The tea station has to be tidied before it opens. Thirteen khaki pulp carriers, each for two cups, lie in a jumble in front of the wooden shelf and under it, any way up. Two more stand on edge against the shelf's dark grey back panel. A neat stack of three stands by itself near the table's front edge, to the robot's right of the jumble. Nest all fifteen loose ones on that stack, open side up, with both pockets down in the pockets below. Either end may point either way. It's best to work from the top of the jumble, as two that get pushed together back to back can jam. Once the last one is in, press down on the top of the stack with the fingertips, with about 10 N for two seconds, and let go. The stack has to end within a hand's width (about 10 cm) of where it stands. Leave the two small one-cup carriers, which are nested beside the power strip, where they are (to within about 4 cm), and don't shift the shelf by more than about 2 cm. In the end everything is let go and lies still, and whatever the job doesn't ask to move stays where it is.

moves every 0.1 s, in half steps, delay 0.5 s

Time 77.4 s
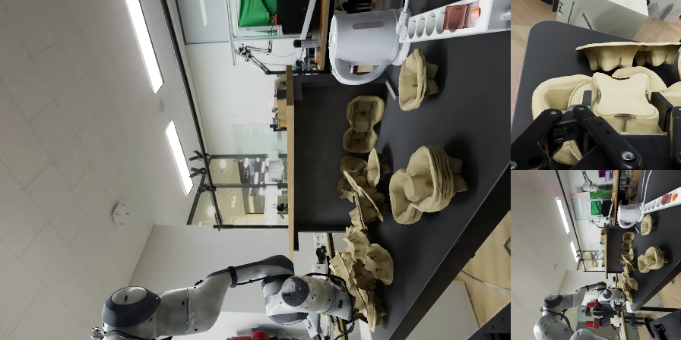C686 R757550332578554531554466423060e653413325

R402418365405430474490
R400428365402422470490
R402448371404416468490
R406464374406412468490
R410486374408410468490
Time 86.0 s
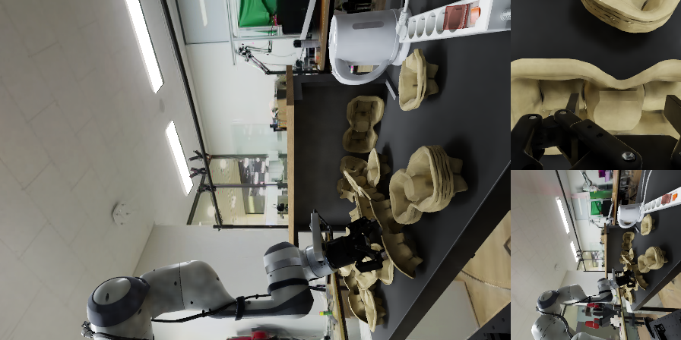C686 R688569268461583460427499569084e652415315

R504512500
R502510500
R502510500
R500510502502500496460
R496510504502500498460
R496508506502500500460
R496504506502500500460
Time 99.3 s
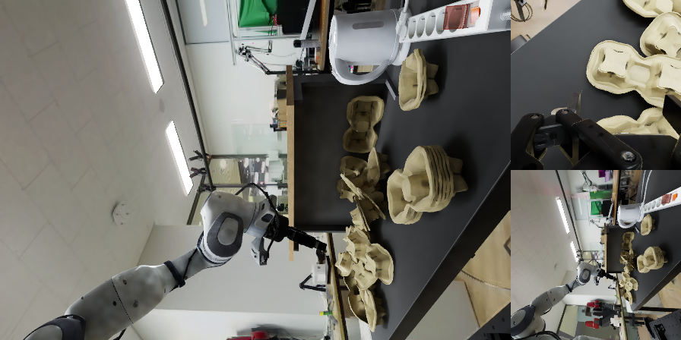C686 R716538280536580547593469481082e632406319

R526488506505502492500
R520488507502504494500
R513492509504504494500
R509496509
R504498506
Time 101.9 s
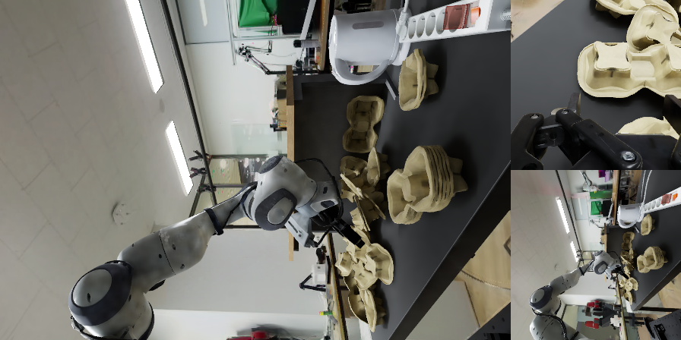C686 R721551280548565558587466466082e645416304

R534554526
R530540508
R530532500
R528522498
R526516498
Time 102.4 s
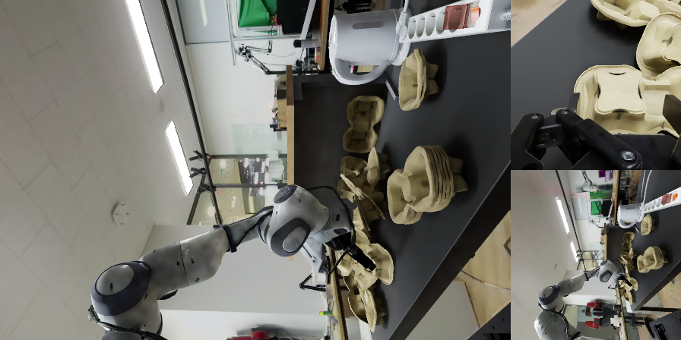C686 R731564299546568557589468467082e652419306

R522510495
R519506491
R517506491
R517506491
R516506493
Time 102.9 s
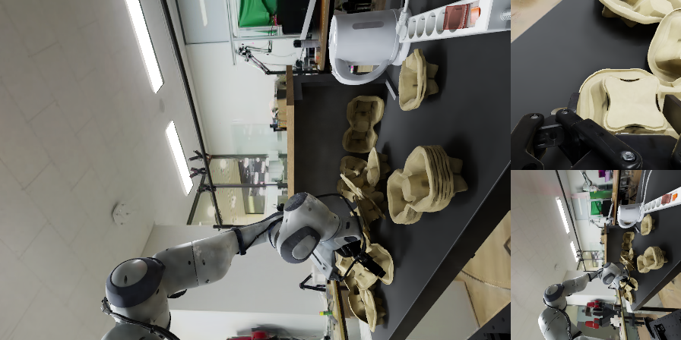C686 R733567301546568557589468466082e656422305

R516506493
R516506493498500498460
R514506493500500498460
R510506497500500500460
R504506496500500500460
R500506498500500500460
R498506498502500500460
R498506498500500500460
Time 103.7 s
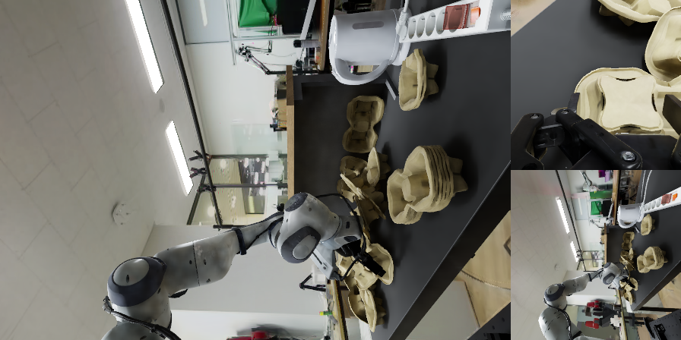C686 R734568300546568557588467467067e656422305

R498506498
R498506500
R498506500
R498506500
R498506500
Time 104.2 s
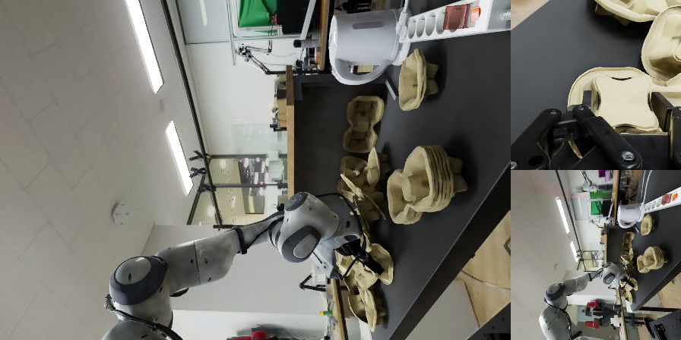C686 R735568300547567557588467466061e656423304

R498506500
R498506500
R498506500
R498506500
R498506500
R498506500
R498506500
R498506500
R498506500
R498506500
R498506500
R498506500
R498494500
R498484500
R498452500
R498420500
R494386498496496498490
R486358497494492496490
R465340486479476481490
R442332474466462468490
R417336455443444452490
R398344441428428439490
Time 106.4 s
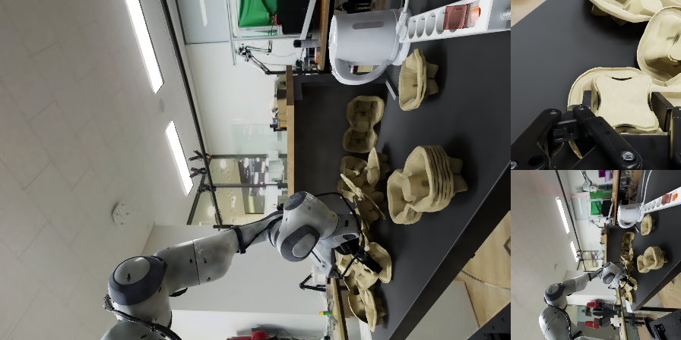C686 R737564298548568556588465467061e654420306

R390372435418418435490
R388396437414414436490
R394436441414414442490
R418462469436436460490
R426484471438438464490
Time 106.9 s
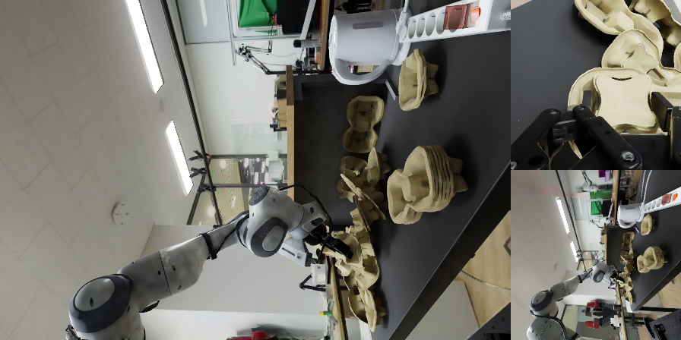C686 R734540287552571548580441501061e642410313

R445490486454452475490
R443508476446448472490
R451508481455458477490
R448522469448452473490
R458520473456460475490
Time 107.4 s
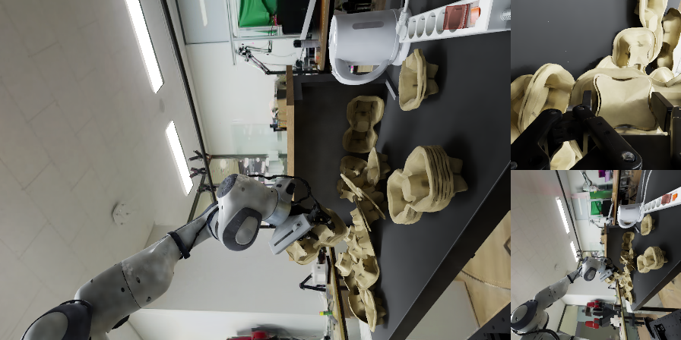C686 R719531271558573536536437569061e629404319

R454544463450456473490
R464540474459464479490
R462558467453460477490
R469546476463466482490
R474558474463468482490
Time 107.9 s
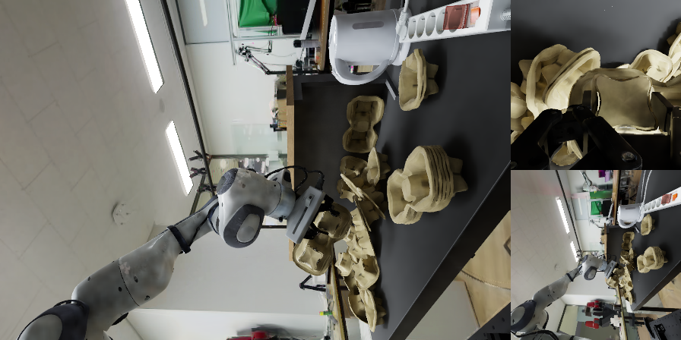C686 R712535264559575530505460591061e629404317

R478568471465472484490
R489570477475480488490
R497570486486488493490
R505556492496496496490
R510544495
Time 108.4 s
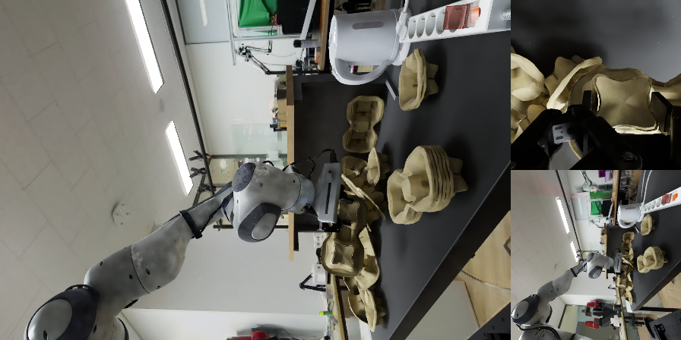C686 R704549257562575523475491596061e633409308

R510524495
R510510495
R508494497
R506486496
R506488500498502496523
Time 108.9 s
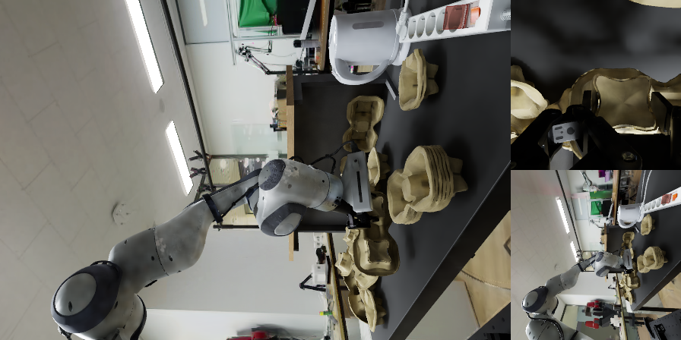C686 R702563255562575522468499595061e637414300

R506490500498502496523
R506490500498502496523
R504490500500502496519
R500480498500502496507
R496470496
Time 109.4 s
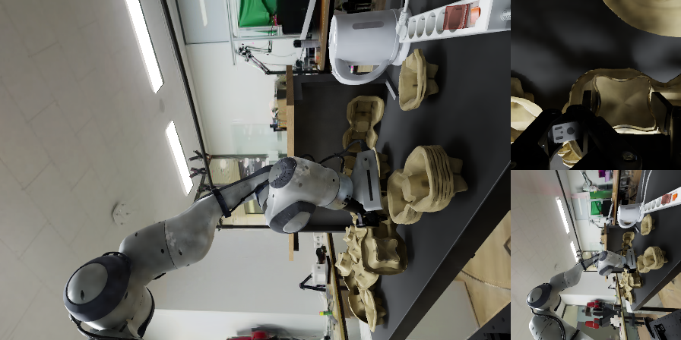C686 R703565254563575522468499595061e639417297

R483446491
R469424490
R453400489
R442380492
R449366511502500504500
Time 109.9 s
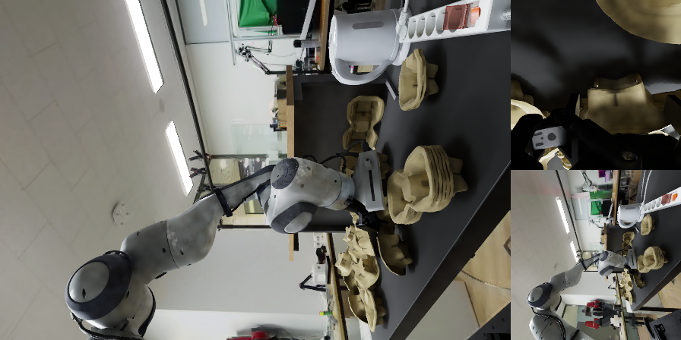C686 R702566254563575522468499595084e638417297

R460360528501500510500
R489346553494500530500
R510340569489500545500
R516372567489502539500
R525388574485502543500
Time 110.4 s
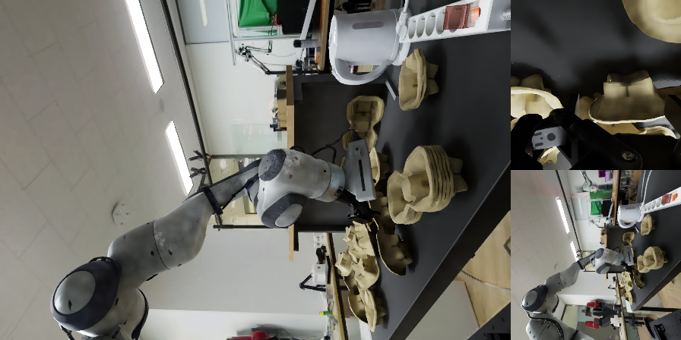C686 R696557247563576519469502595084e634412302

R508424565488502537500
R504434560485504547500
R501444548485504541500
R513456555480506557500
R522464560478504567500
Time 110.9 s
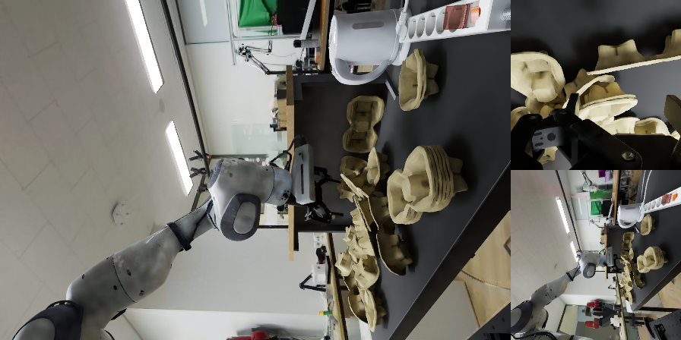C686 R699535251544589515467500595084e626403319

R517472549482506557500
R527506550480506565500
R527542542477506575500
R530582536475508579500
R540608533475508577500
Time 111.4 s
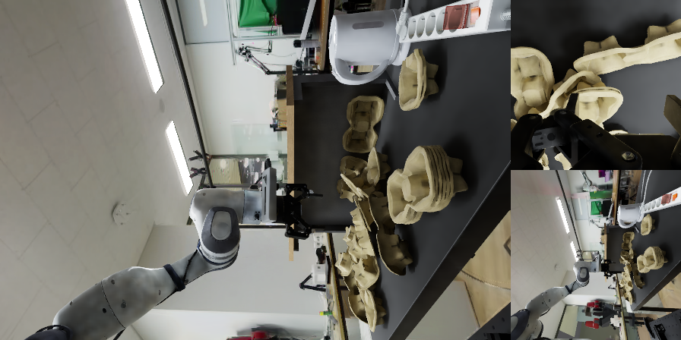C686 R703528260513599504467500594084e625401327

R533602516480506561500
R520580499483506547500
R505538482486506529500
R492496471487506517500
R484468469485504511500
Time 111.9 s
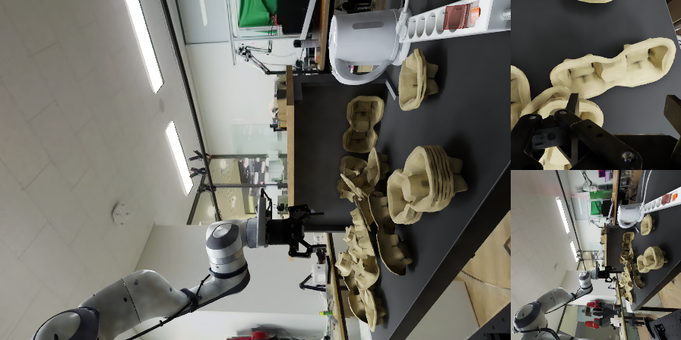C686 R710535272471595491467499594084e637406322

R480456473485504509500
R477456479486502507500
R477460480486502507500
R479466487488502505500
R484476493492502503500
